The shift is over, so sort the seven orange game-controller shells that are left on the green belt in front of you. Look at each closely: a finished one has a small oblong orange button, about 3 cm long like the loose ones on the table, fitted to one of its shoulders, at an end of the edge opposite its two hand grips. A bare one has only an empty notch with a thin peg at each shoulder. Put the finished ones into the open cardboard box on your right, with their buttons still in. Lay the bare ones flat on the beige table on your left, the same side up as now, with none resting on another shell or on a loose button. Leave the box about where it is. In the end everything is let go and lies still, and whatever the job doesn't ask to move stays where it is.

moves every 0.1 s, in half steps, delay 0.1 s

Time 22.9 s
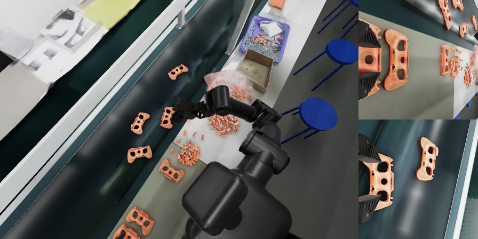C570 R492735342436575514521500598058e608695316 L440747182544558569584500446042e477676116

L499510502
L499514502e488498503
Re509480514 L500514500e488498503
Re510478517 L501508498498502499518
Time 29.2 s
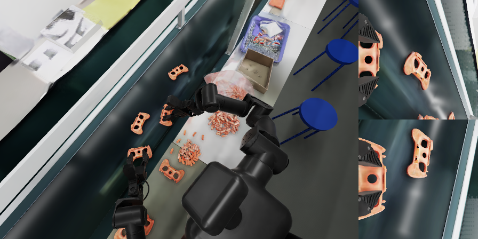C570 R480739346436576513521500598043e599693324 L443743288480559578597499526059e471711155

L496532512
L498526506
L499520504
L499510502502502501469
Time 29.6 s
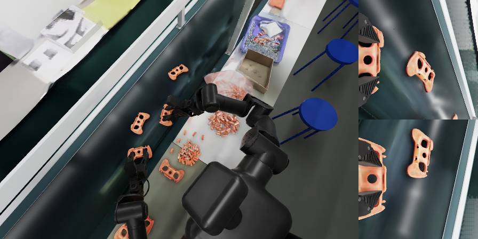C570 R480739346436576513521500598043e599693324 L442748290480559578597499526059e471712157

L500504500502502501469
L498504496499500502477
L500504497497500500486
L500488497498500499486
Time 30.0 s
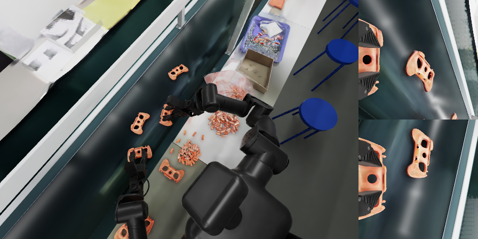C570 R480739346436576513521500598043e599693324 L442749291480558579597500525042e470712157

L500472497500500500486
L497444500
L498426503e501508523
L494446505e503510520
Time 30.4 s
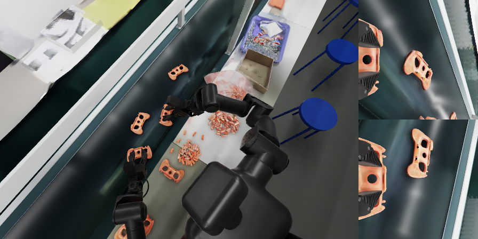C570 R480739346436576513521500598043e599693324 L443743290481560578597499525042e470712158

L496476505
L497496500
L499496502
L499496502
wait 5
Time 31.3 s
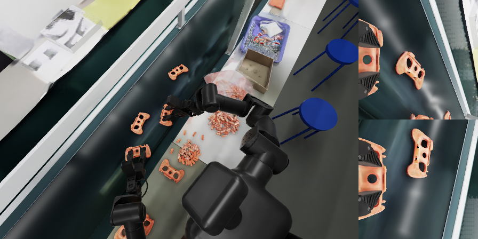C570 R480739346436576513521500598043e599693324 L442738290480558579597500525042e472714161

L502500504500488500490
L505500511500476500490
L517500517500470497490
L519502519500466497490
L520502520501464498490
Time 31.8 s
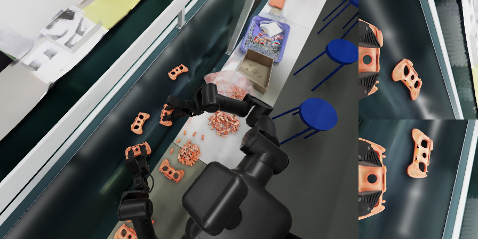C570 R480739346436576513521500598043e599693324 L442737293465559573590501543042e481719168

L521504518500464497490
L523506519500466497490
L520508520500466497490e554506544
L522512521500466497490e544502542
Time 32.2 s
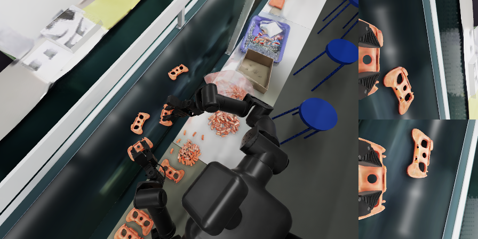C570 R480739346436576513521500598043e599693324 L444737296445558560574500567042e497723180

L521516522501466498490
L520528520501472498490
L521542512498482496490e496500512
L511536508497488498490e484500505
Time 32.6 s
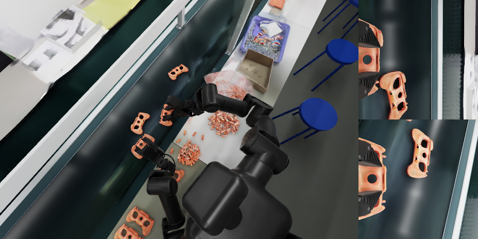C570 R480739346436576513521500598043e599693324 L446740299433558547557499582042e505723187

L504526505
L505524504
L503522500
L501520498e462502487
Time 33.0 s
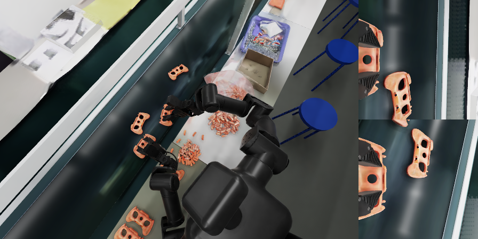C570 R480739346436576513521500598043e599693324 L447745301432559544553499585042e501723187

L502516497e451502486
L498512499
L503514502
L503518500e469498492
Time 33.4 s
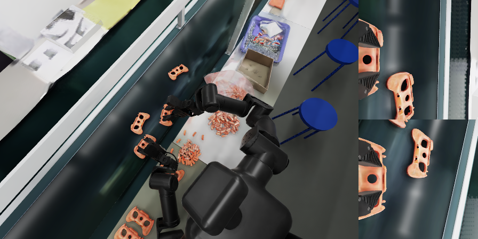C570 R480739346436576513521500598043e599693324 L447747301432559544553499584042e496723185

L501512498500500500518e460498493
L498504499499500502518
L503504500499500502514
L501506498500500500506
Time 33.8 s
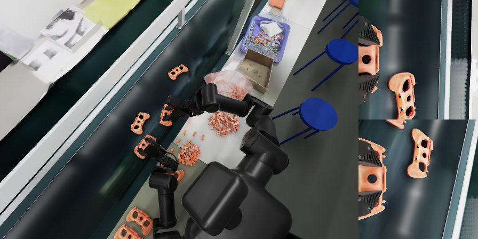C570 R480739346436576513521500598043e599693324 L447748300432558544553499585055e492722185

L501506498
L500506497
L501504498e490498500
hold
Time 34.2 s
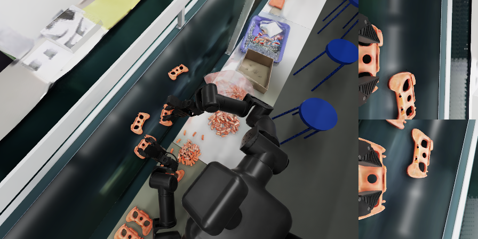C570 R480739346436576513521500598043e599693324 L447749300432559543553499585058e492722185

hold
hold
hold
L498480499
L498458499
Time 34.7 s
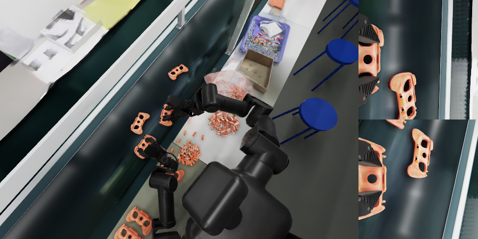C570 R480739346436576513521500598043e599693324 L447748300432559543553499585058e491722184

L488442486502502501500
L480442473502506501500
L467456457500508500500e459492458
L463470449500508500500e458490445
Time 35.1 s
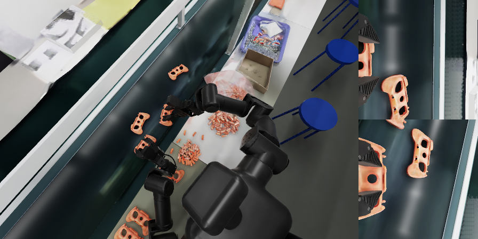C570 R480739346436576513521500598043e599693324 L444738295434559546557499582058e486721180

R495498479500494500490 L458478442500508503500
R491498459500488500490 L465484443502510501500
R487500439500480500490 L463488441500508500500
R487500433502478501490 L462488440500508500500
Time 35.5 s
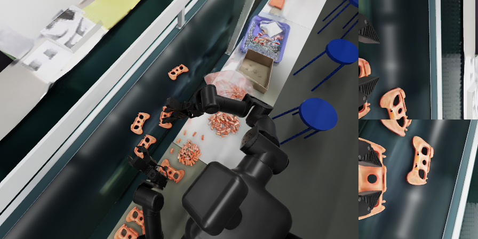C570 R479739339435576508513500599043e598693324 L437735284437559551562499578058e479718167

R486498431502478501490 L461488442499510502500
R486500428500478500490 L462488440499510502500e484470429
R484498429500478500490 L463486441500508500500e492466430
R486498431500478500490 L463490439500508500500
